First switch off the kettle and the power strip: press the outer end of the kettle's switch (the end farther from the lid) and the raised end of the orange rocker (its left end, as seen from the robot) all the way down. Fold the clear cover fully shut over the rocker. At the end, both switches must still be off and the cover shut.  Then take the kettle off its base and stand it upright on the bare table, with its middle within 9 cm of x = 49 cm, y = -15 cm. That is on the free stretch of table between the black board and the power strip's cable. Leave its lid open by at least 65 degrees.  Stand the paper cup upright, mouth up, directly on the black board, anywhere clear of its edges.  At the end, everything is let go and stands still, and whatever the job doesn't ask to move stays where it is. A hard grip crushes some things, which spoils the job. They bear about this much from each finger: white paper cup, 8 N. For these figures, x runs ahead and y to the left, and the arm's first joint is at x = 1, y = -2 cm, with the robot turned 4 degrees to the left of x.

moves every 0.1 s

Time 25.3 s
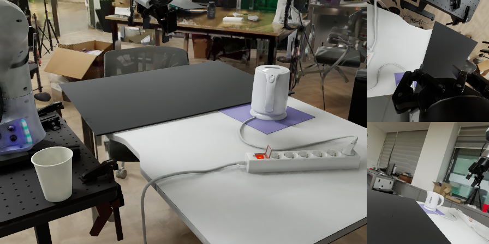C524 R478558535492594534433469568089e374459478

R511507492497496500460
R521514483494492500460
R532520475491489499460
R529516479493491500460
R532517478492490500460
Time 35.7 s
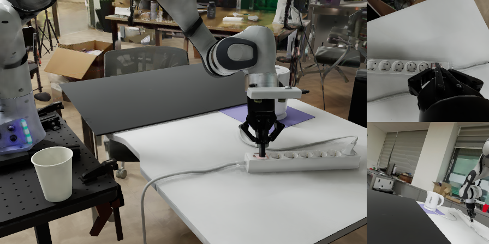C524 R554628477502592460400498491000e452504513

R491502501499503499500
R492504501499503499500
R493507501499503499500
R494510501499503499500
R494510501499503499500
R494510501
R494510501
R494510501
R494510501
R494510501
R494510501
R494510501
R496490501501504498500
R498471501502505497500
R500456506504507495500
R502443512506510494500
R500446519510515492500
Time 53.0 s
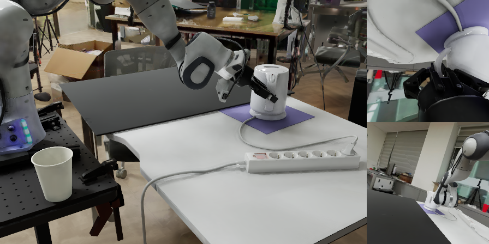C524 R579612552581558502499499600027e444517539

R513466502503489497490
R518466502503483497490
R523467498503479497490
R526467493503477496490
R527469493503477496490
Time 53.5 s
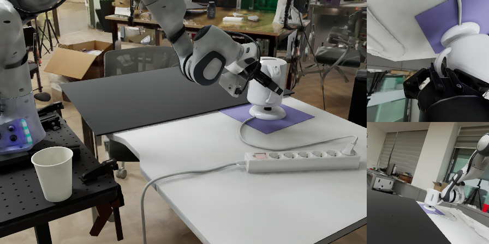C524 R582606554578560520477498597027e451509521

R528472495503477496490
R524481495503485496490
R520490495503494497490
R516500497503500498490
R512508504503501499490
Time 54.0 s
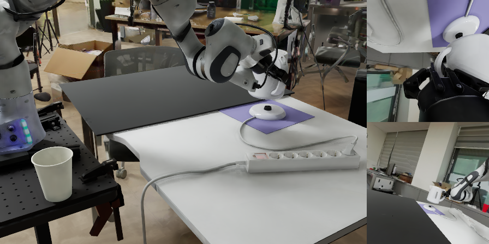C524 R586597552574557536456499590027e456508498

R511510505503501499490
R512509500503502499490
R513506496502503499490
R512501495502503499490
R510495496502503499490
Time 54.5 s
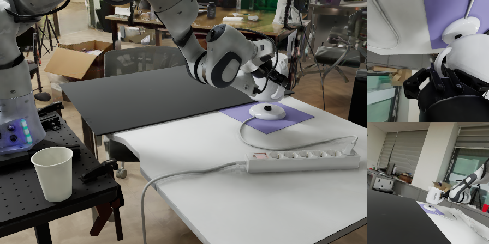C524 R588601553573557537457497590027e457512499

R507493497
R503494499
R499497500
R497500501
R496500500
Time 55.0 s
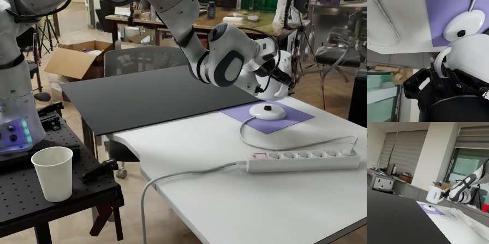C524 R590599553575556536458497591027e458513499

R497500499
R497500498
R497499498
R497499499
R497499499
R497499499
R485501491500495500490
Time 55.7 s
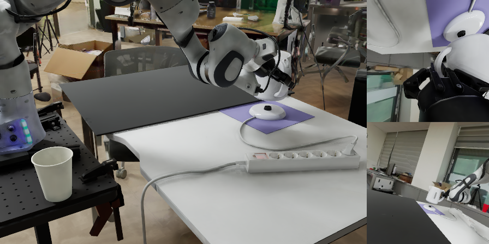C524 R589600553574556537458497591027e457513498

R473502482500490500490
R463502473501486500490
R470499474502489500490
R468496474502490499490
R466495479502489499490
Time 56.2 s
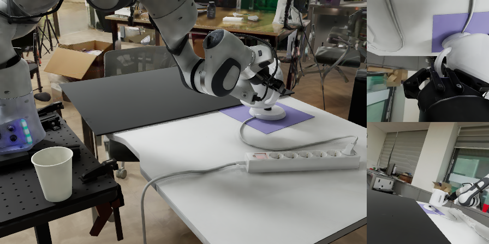C524 R580603544569557544447497585028e457511482

R461495483502487498490
R471494488502490498490
R472496483502493498490
R472497482501494498490
R467497482501494498490
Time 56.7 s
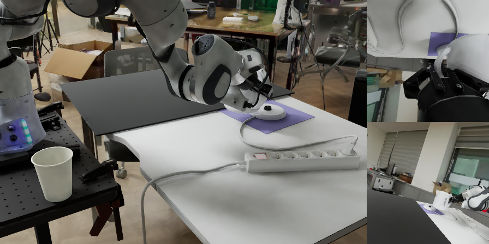C524 R566604535562558553438497578028e451510464

R475494487502495498490e484500465
R473492484502496497490e481497467
R471490481502497497490
R466491479502497497490
R475489484502498497490
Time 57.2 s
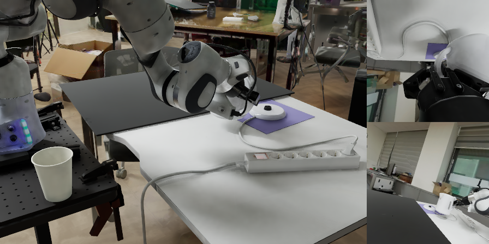C524 R554607528560558555434495575028e446509454

R473487482501497497490
R471486481501497496490
R467485478501497496490
R476485482501498496490
R474486481501498496490e473494473
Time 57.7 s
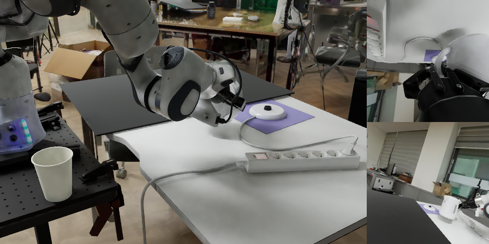C524 R542608520558558557432495574028e439506446

R472486480501498496490e469496470
R467486478501498495490
R476487483501498496490
R475489481501498496490e467503469
R475488481501498495490e462508465
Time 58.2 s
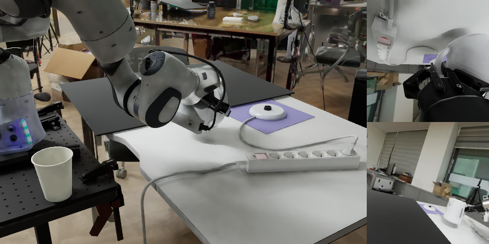C524 R530609512556559558431495572028e430506437

R474490480501497495490
R482490486501498495490
R491498490502499495490e479520476
R500504496502499495490e492522485
R505508501503499495490
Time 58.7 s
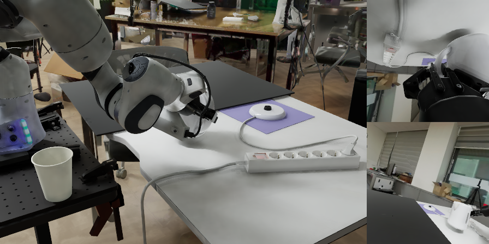C524 R520612506555559559430495571028e421508429

R509505501503500495490
R511505500502500495490
R514504499502501495490
R517502499502501494490e502520493
R518499500502501494490e502520493
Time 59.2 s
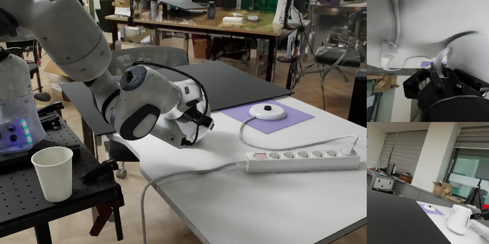C524 R518617506554560559429494570028e421511428

R519499501502501494490
R517499501502501494490
R517500500502501494490
R517501500502501494490e501520494
R517500499502501495490e501518494
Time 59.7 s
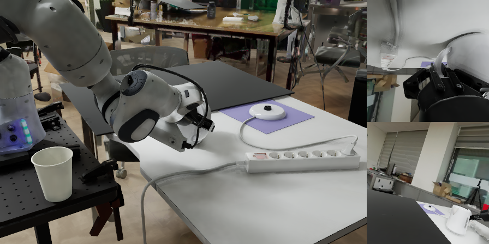C524 R519619507555558560429495570028e422514427

R516500499501501495490
R515500499501501496490
R515500499501501496490e501514496
R515500499501501496490e501514496
R515500499500500496490
R513500499500500496490
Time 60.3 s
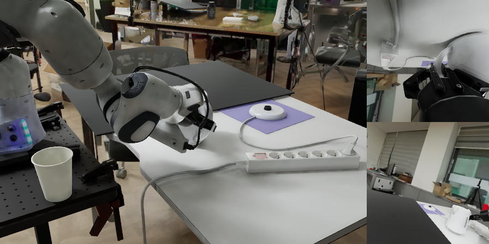C524 R520619507556557560429495571027e422516426

R511500499500500497490
R507500499
R504499499
hold
hold
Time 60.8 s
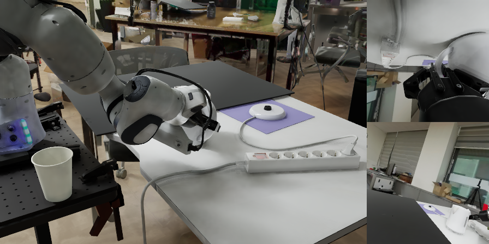C524 R523619507558555560429497571027e422519426

R498499499
R498499499
R498499499
R498499499
R498499499
R498499499
R498499499
R498499499
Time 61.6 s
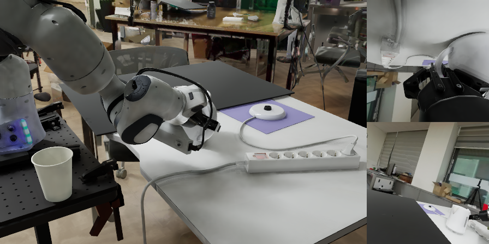C524 R523619507558555560429497571027e422519425

R498499499
R498499499
R498499500
R498499500
R498499500
R498499501
R498499501500500500514
R498499501500500500513
R498499501500500500513
R499500500500500500506
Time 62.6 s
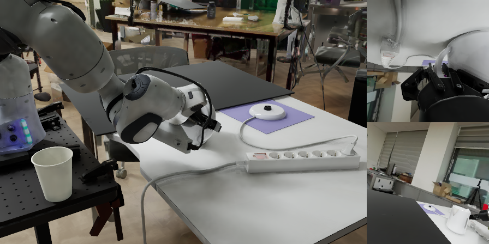C524 R523618507557556560429497570040e422518425

hold
hold
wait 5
R492493492
R484485484
R476477478
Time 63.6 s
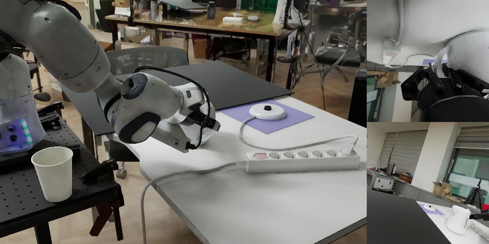C524 R521616505558555560429497571040e418517424

R472472474
R473468479497504505519
R477463487496507508519
R481461499492510514516e509392561
R484455505487512519507
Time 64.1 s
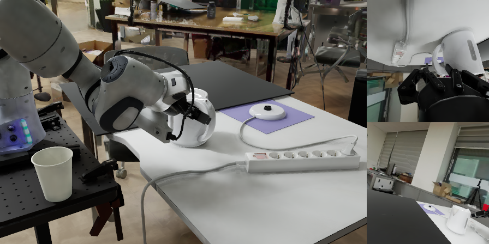C524 R512606499558558557436490576059e404506423

R485455507482513521500
R484457502478514522500
R481468498474512523500
R479476498474510524500
R478486508476505523500
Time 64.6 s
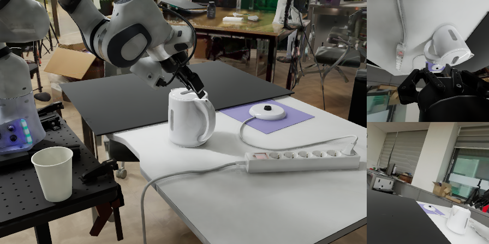C524 R509591506547579539448490585059e400476444

R482490519480500522500e487478527
R488491530484496521500
R494489537486494520500
R503487529490495513500
R507485533490494513500
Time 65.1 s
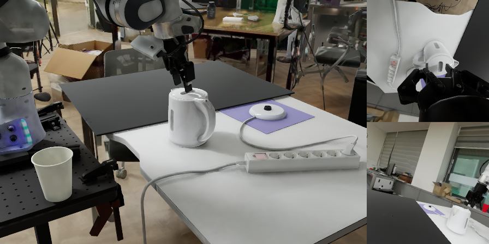C524 R499592518519596519447493585059e401470453

R507485533490494514500
R508485529491494512500
R510488529491494511500
R510492524492495510500e529497530
R510494521493495510500
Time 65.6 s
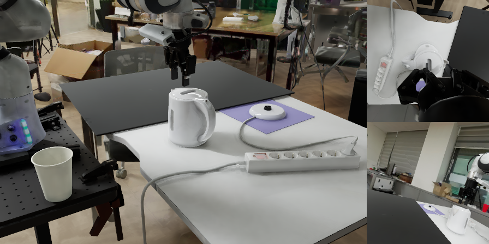C524 R497592529501600509444493582059e411470461

R511493515495496507500
R512495508497496504500
R511498503499497502500
R510501501
R509502501
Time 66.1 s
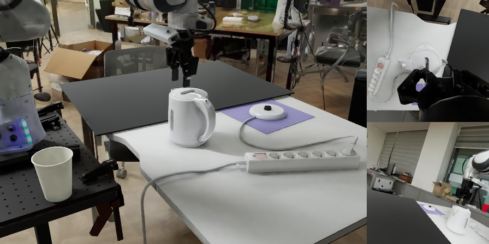C524 R497594531496600505443494582059e416471465

R509502503
R510502505501497499500
R511502506501497499500
R512499506501497498500
R512497505501497498500
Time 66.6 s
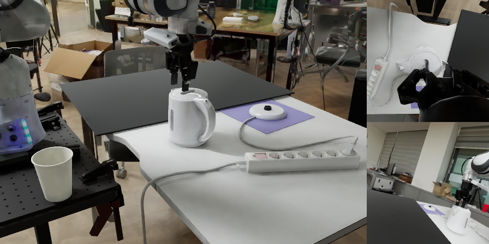C524 R496597531495600504443494582059e418471466

R513495504501498498500
R513494504501498498500
R512494504501498498500
R512494504501498498500
R510495504501498498500
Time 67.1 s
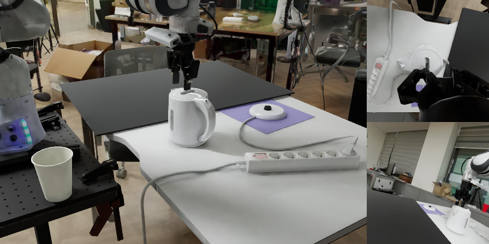C524 R498596532496600504443494582059e418471467

R507497503
R503499502
hold
hold
hold
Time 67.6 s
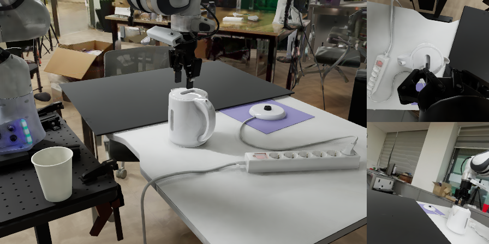C524 R500595532497600504441495581059e419471467

Re497495509
Re493488523
Re489483536
R498498497e484478549
R499497495497500499500e480475557
